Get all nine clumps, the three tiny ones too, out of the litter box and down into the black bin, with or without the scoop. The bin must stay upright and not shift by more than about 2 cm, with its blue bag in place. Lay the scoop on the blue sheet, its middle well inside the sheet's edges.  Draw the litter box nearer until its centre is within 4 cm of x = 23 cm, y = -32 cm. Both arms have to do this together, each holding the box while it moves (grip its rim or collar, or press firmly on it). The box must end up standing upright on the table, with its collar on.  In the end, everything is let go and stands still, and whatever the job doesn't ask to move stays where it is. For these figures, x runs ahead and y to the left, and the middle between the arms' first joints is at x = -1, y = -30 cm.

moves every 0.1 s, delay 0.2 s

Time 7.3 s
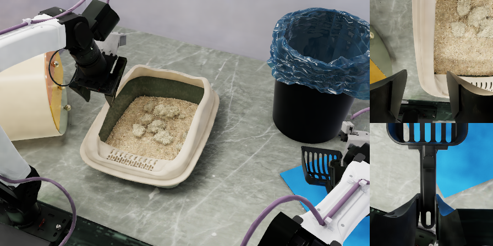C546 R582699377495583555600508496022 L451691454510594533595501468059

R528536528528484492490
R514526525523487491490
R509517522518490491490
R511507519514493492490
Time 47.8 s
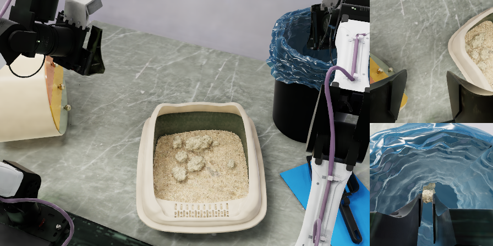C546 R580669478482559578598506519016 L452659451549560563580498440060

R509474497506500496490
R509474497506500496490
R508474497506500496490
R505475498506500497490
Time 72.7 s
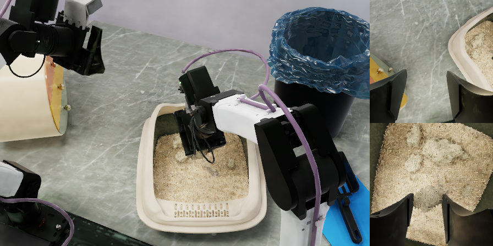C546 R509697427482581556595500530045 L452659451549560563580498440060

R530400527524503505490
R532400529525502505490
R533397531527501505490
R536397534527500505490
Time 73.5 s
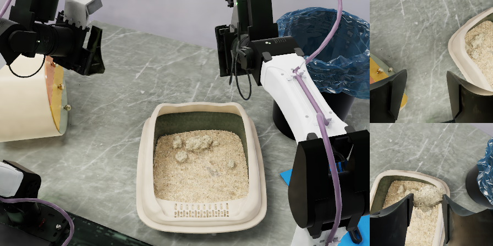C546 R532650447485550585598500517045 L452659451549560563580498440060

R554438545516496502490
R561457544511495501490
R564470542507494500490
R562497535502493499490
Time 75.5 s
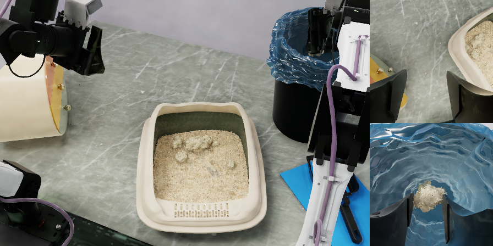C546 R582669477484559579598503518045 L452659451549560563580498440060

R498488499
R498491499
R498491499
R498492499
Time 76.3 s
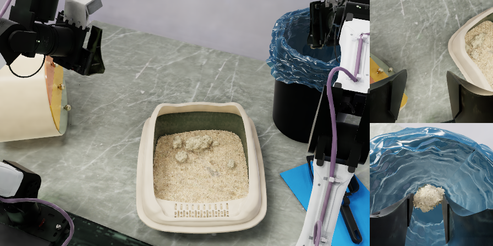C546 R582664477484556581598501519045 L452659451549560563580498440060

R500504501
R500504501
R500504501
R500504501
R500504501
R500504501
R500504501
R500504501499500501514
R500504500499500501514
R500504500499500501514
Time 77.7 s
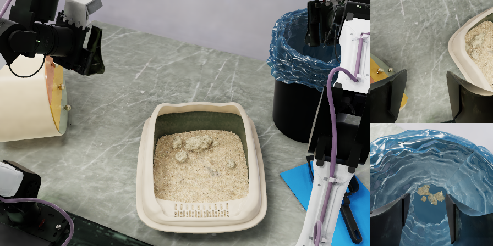C546 R582664477484556582598501519057 L452659451549560563580498440060

R498494500502500501500
R497483500504500501500
R492460499509500502500
R488436498514500503500
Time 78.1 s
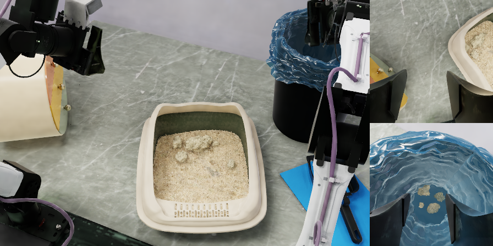C546 R582663477483555582598501519057 L452659451549560563580498440060

R473415491517500503500
R459403483518500503500
R439411469513501503500
R422420461510501502500
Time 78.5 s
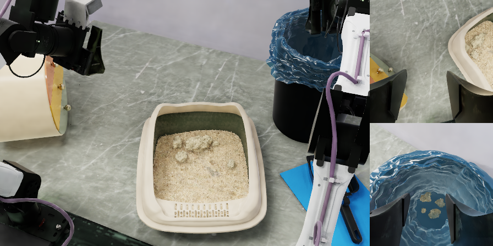C546 R580649477483545587598502518057 L452659451549560563580498440060

R413450453504503502500
R415485450497506503500
R427522454490509503500
R438542463488512502500
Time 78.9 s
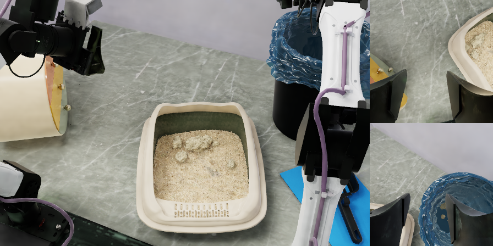C546 R551627464477536590597502524057 L452659451549560563580498440060

R448558469485513501500
R454565471484514501500
R461567473484514500500
R466567474484515500500
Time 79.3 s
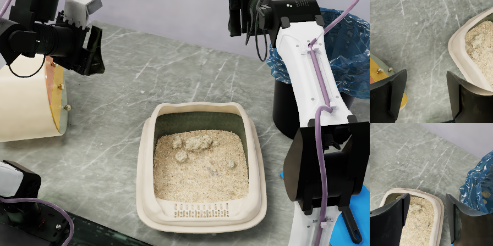C546 R529642452479551584598506520057 L452659451549560563580498440060

R470569475484514500500
R473572476483513500500
R475578477482512501500
R475583479481512500500
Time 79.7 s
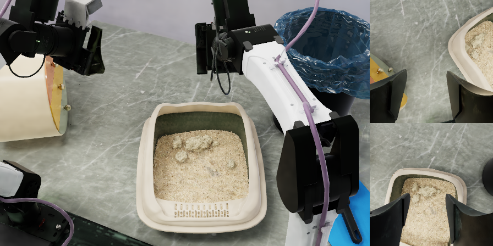C546 R515663443485566574599509512057 L452659451549560563580498440060

R474591480481511500500
R473596478480510499500
R476587477483508499500
R479574479487507498500
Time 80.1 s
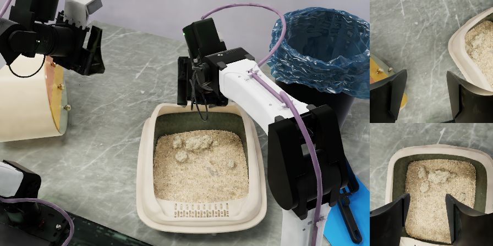C546 R506686436487578561599512504057 L452659451549560563580498440060

R484554484492506498500
R489541487495506498500
R496528491497505497500
R503521493498505496500
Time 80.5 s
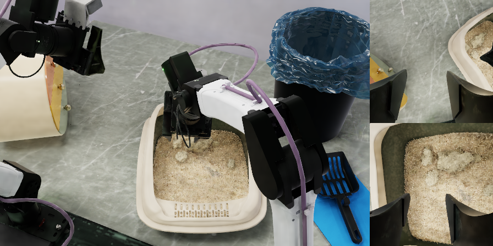C546 R498702431488585552599514500057 L452659451549560563580498440060

R506517494498504495500
R508517494498503495500
R508517493497503494500
R508517492497502494500
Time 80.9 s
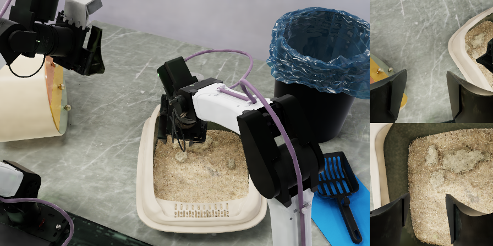C546 R497703432487584552599516499057 L452659451549560563580498440060

R507516492497502495500
R505512493498501496500
R503505497
hold
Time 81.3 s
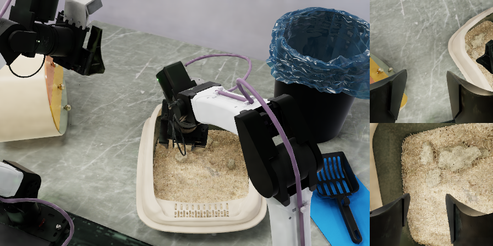C546 R499708430492586550599511496057 L452659451549560563580498440060

R500498501
hold
hold
hold
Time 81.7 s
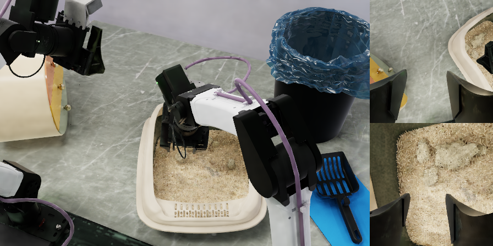C546 R499708430493586551599510496057 L452659451549560563580498440060

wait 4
R499504502
R499510505
R499521509
R499533512
R500535511
R500530509
R500519508
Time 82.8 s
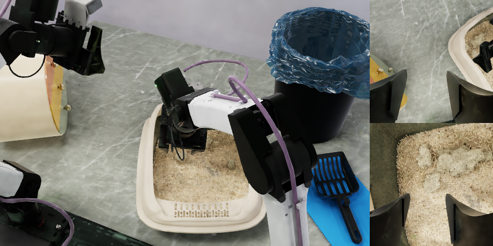C546 R498715432493586551599510496057 L452659451549560563580498440060

R500511508
R501507506
R503506504
R504506502
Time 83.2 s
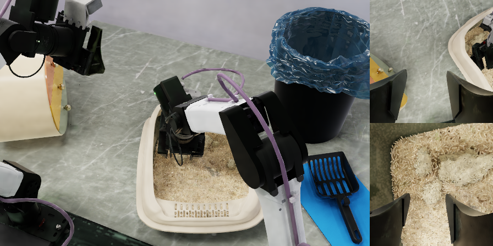C546 R497719434493585551599511496057 L452659451549560563580498440060

R504505501
R504505501
R504506500
R504505500
R504504500
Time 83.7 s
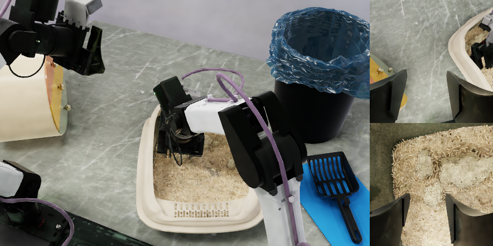C546 R497719434492585552599511496057 L452659451549560563580498440060

R502502499
hold
hold
hold
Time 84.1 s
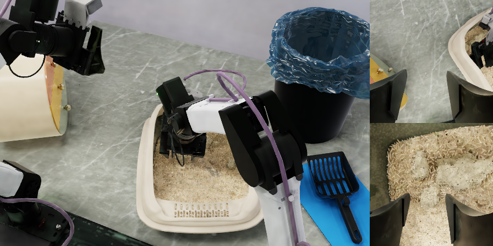C546 R498720434492586551599511496057 L452659451549560563580498440060

hold
R500500500500500500460
R499499500500500500460
R499500500500500500460
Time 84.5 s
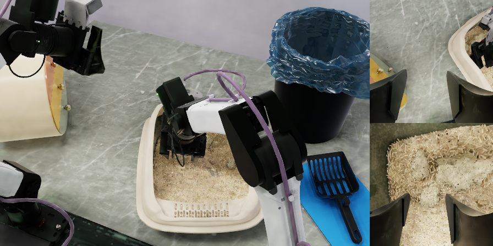C546 R498720434492586551599511497048 L452659451549560563580498440060

R500500500500500500473
R500500500500500500473
R500500500500500500473
R500489499
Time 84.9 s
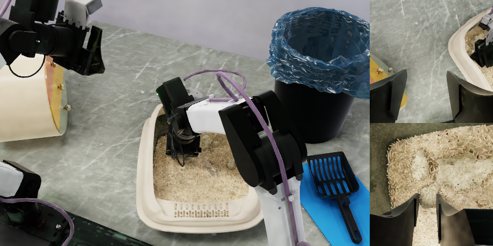C546 R498720434492586551599511497027 L452659451549560563580498440060

R500479497
R501455495503501499490
R501431493507502499490
R508404498513504498490
R514384509521506498490
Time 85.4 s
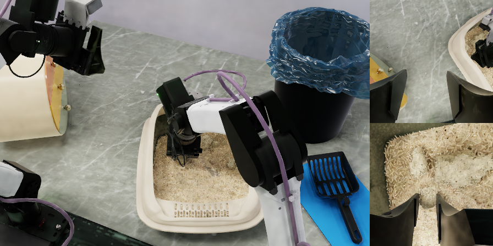C546 R499718432494588548600509496027 L452659451549560563580498440060

R522380516524507497490
R531388517524508495490
R541399518522509492490
R548406519522509491490
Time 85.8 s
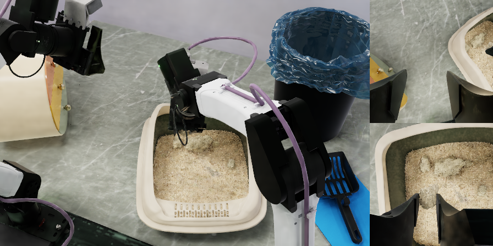C546 R502688435495576565599511495027 L452659451549560563580498440060

R556407524522510491490
R560404525523510491490
R562403527523510491490
R563404528523509492490
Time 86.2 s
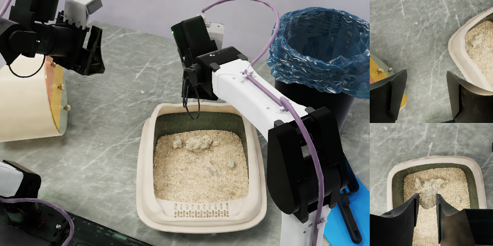C546 R514668443505564577599505489027 L452659451549560563580498440060

R566410528520508492490
R569415529518507493490
R572427533515506493490
R571444536510504494490
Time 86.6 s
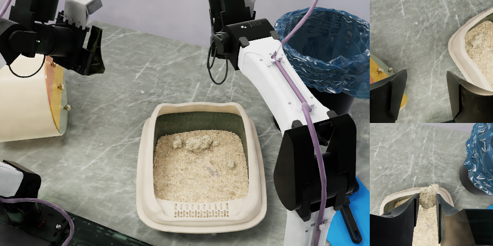C546 R533643453516547587598503480027 L452659451549560563580498440060

R573470539503501495490
R575485539499499497490
R572511534495497499490
R567530529492496501490
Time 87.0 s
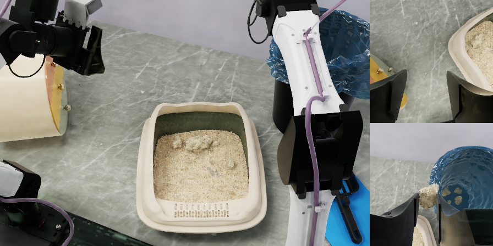C546 R558631468525538589596500473027 L452659451549560563580498440060

R550553518488494503490
R536562514488494504490
R523558508488494504490
R517552507489495504490
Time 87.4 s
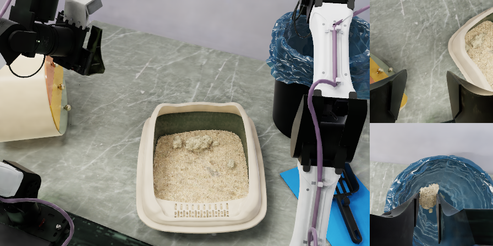C546 R580647476525550583596499472027 L452659451549560563580498440060

R512537509493496503490
R510528506494497502490
R505509502498498501490
R502493501
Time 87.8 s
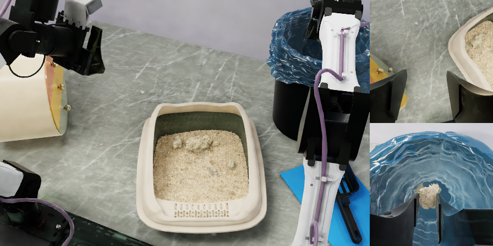C546 R585666477520563575597499475027 L452659451549560563580498440060

R501484501504499500490
R502483501504499500490
R502483501504500500490
R502482501504500499490
